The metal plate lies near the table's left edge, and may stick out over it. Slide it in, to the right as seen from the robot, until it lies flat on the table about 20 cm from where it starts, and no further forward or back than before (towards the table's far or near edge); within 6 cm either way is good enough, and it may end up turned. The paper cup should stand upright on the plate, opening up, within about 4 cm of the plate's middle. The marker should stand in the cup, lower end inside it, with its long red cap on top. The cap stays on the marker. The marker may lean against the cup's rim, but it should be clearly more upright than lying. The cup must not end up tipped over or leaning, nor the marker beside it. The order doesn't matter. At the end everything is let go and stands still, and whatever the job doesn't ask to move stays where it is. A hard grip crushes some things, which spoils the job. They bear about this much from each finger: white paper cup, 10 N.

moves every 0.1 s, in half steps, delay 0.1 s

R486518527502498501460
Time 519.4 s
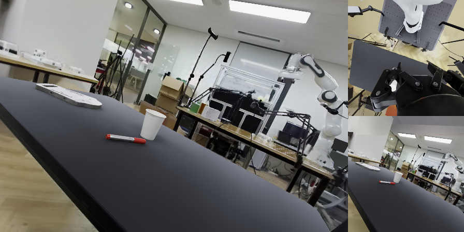C508 R421449340506598483403509522084e391389237

R474536557506496502460
R453562597510492503460
R437582626511490505460
R427594644511490505460
R423600651511490507460
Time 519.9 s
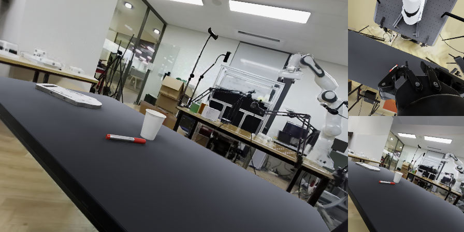C508 R414459356508599491402509516033e392387245

R423600653511490507467
R425596654512490509483
R422592655512490509500
R421586659512490509500
R423586661512490508500
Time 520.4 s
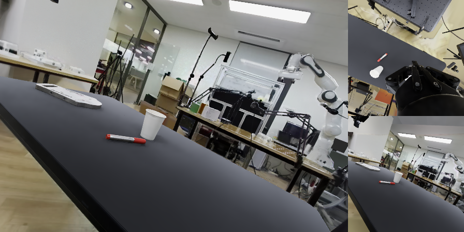C508 R401479384505600501401505509000e398382267

R426586664513490506500
R430588665512488503500
R431590668512488503500
R431592670512488503500
R430594672514488504500
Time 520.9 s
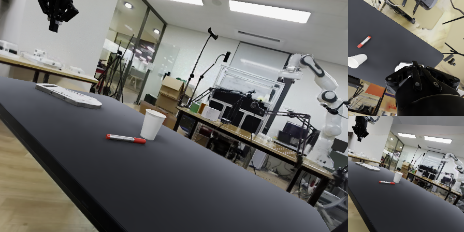C508 R387496411502599511400502501000e404386295

R430594674514488504500
R430594674514488502500
R431594676514490502500
R431594676516490502500
R433596677516490500500
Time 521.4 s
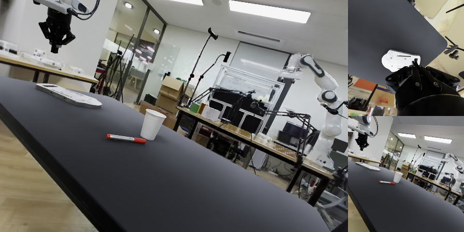C508 R373514439498598520400499493000e406402322

R435596677516490500500
R444584661516490500500
R450572646515492500500
R467548613513494497500
R481528586509494496500
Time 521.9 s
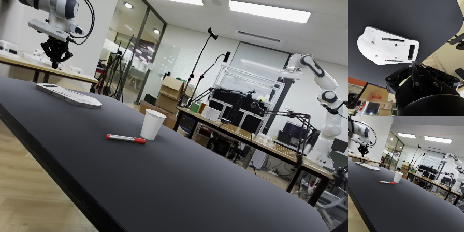C508 R362530463494596527401497488000e402423340

R493508556507494496500
R501496535505496495500
R506490522504496495500
R508490517502496494500
R506492514502496494500
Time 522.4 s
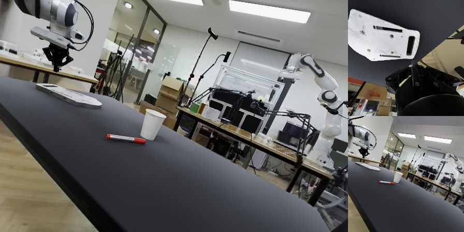C508 R360532468493595529401497487000e400430344

R507494512502496494500
R506496510502498494500
R502500507
R501502504
hold
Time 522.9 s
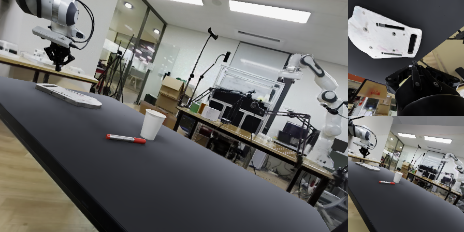C508 R361531470495595530401500486000e400431344

hold
hold
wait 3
R496520522506500502500
R491540547512502503500
R486562575518502503500
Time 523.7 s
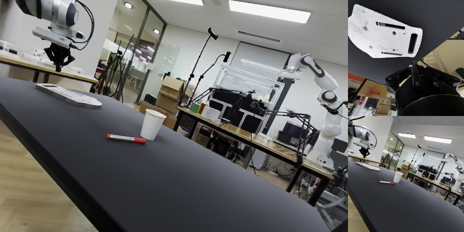C508 R361534472496595532401501486000e398437346

R480580596524504504500
R478586596524504504500
R480584588521504506500
R486570565517504505500
R492554545514504504500
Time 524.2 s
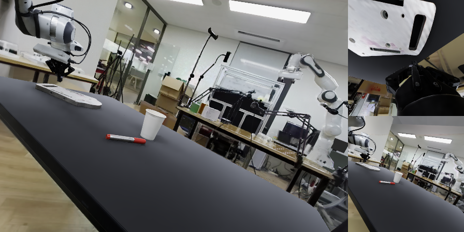C508 R358548483495592540401501487000e395452349

R496536530510502503500
R498520522508502502500
R499506518507500504500
R500498515506500502500
R499494512
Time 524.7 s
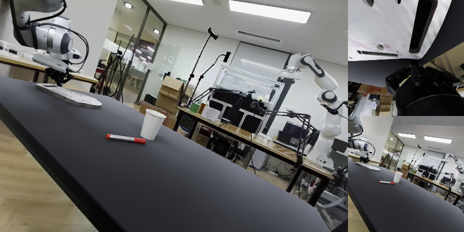C508 R358554486495591542401501488000e393463350

R497494510
R498496508
R498498506
R500500506
R498500506
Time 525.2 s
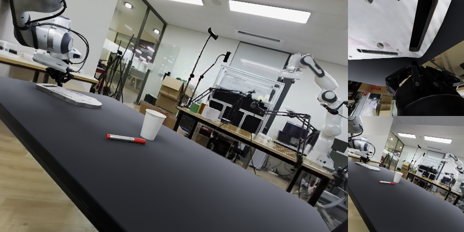C508 R358553487495590543401500488000e393464350

R499502504
hold
hold
hold
hold
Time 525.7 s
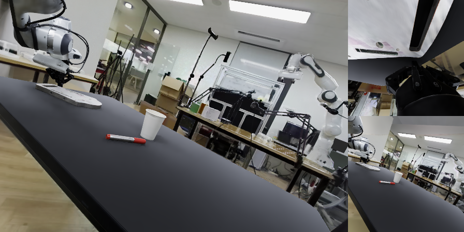C508 R358554487495590544401500487000e393464350

R501498490494502500500
R503500480488502499500
R506502464480504499500
R507502452473506499500
R505498443469506500500
R503496435466506501500
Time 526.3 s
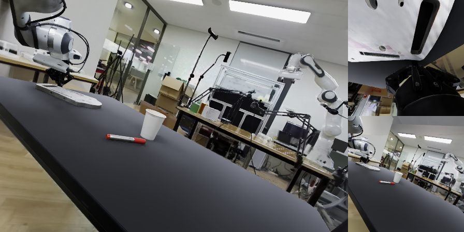C508 R360555483499593536401503489000e393463350

R502498426466504503500
R503498422466502503500
R506500417466502503500
R509500407466502503500
R512500404465500505500
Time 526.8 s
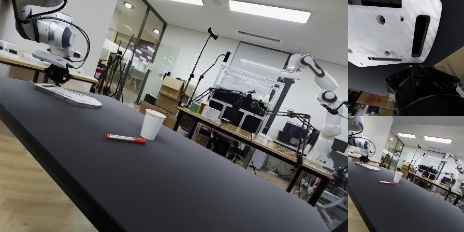C508 R361555477501597526400503491000e393460350

R513500398465500505500
R518498395465500505500
R520496396468502504500
R523496394470502504500
R525494393472502503500
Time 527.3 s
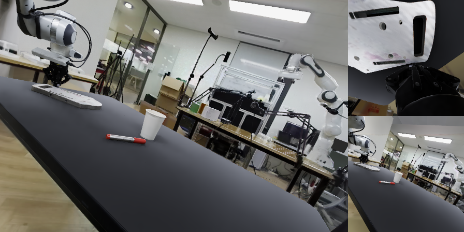C508 R364555469501599515400502491000e396453349

R530494392474504503500
R533494393476504504500
R537494394480506505500
R539492397482506505500
R542492400484508504500
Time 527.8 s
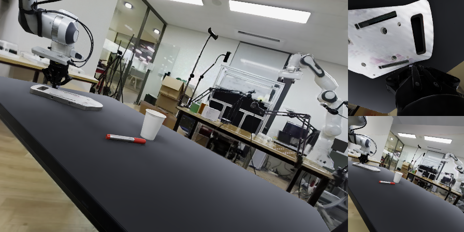C508 R369555460501600509400502491000e400444348

R544492398486508505500
R546492401488510505500
R550492402489512503500
R554492403489512503500
R555492405487512503500
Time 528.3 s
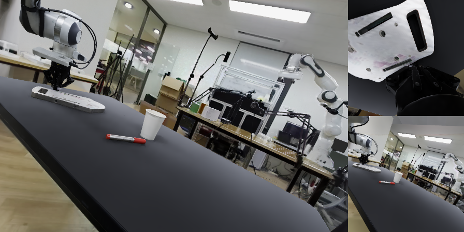C508 R376555453500600508400501493000e404435346

R558492408489514503500
R560492411489514501500
R561492413489514501500
R563490414489514501500
R566490417489514501500
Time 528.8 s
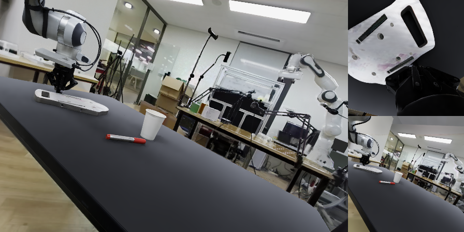C508 R385555446500600507400500498000e409429343

R568490417491516502500
R568490419491516502500
R567490421491516502500
R567490421491516502500
R567490423491516502500
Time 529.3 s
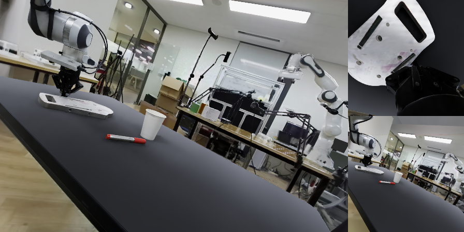C508 R394555442500600507400500503000e413425341

R569490423491516502500
R569490423492516500500
R566490427492516500500
R559490429493514502500
R551490433493514502500
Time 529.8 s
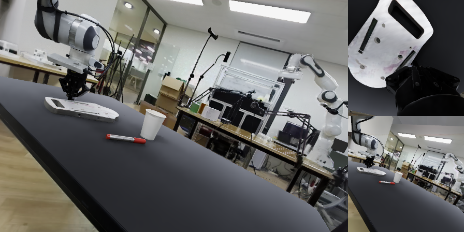C508 R403555438501600506400500508000e416422339

R545490435493512502500
R538490438493512502500
R531490440493510502500
R519490445493508502500
R510490449491508502500
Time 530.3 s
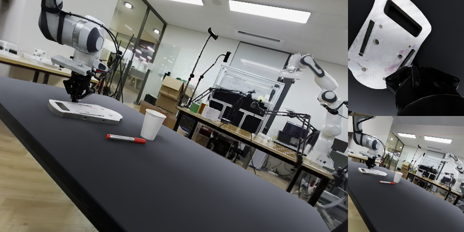C508 R408555436501600506401500511000e418421338

R501490452491508502500
R496490453491508502500
R496490453491508502500
R496490453491508502500
R496490453491506502500
R496490453491506502500
R498490456494506500500
R500492463494504498500
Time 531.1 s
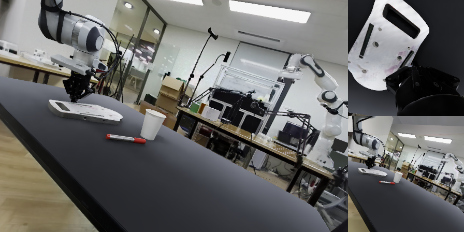C508 R407555435500600505401499514000e418419337

R504496470
R507500481
R509504490
R507506498
R503506503
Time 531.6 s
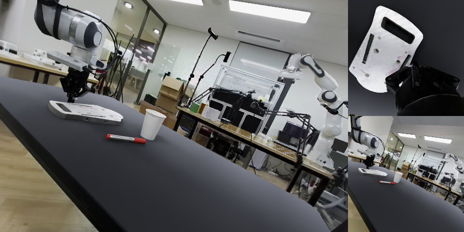C508 R407554430501600503401500515000e417416335

R502504507
R500504506
R500504506
R500504506
R500504506
R500504506
R502504507
R500504506
R498472508
R495442511
R522422510509516490540
R546408506518532480540
R569422498527548470540
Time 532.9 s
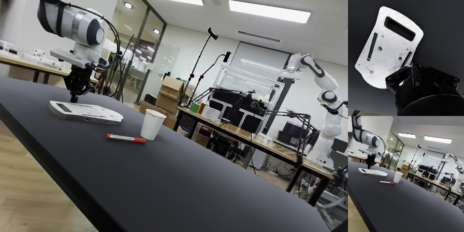C508 R412547433505600505402503522013e415414334

R580442487533554463540
R580462480536556460540
R581472478535556462540
R579476482537556464533
R578476486537556464520
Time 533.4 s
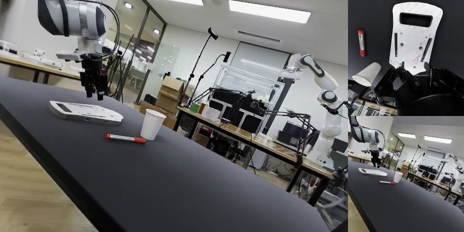C508 R433540431537592516422521559077e405408330

R579478491537554464507
R581484493537554464500
R585492494535554462500
R585498498534554459500
R588498505534554459500
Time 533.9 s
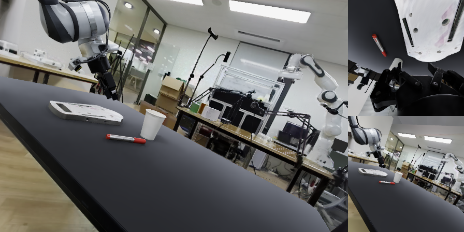C508 R452534427564576514458519589084e394411331

R591498515534554458500
R588498518532550457500
R586500519532548459500
R567506520525538468500
R549510519521528475500
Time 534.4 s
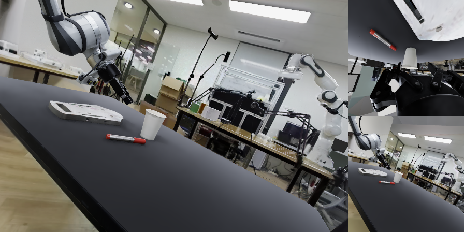C508 R472530426584553499498505600084e387421337

R526514518515518483500
R511516513509512490500
R499516510505506495500
R494516509
R492518508
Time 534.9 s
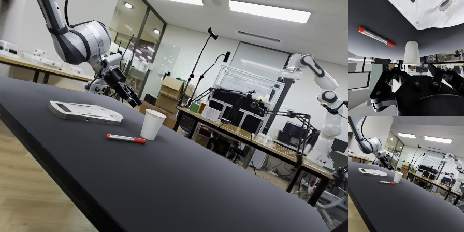C508 R476530427588548495505501600084e386427340

R492518506
R490520506
R492518506
R493514504
R495510505
